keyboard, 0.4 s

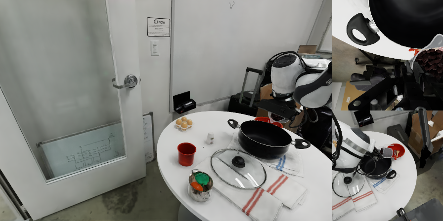R 587 378 681, 49 83 27, -50 1 87, 4. Camera 595, 1 46 89, 100 -2 0

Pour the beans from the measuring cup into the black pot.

> a6 f7 s3 i4 l6 x4
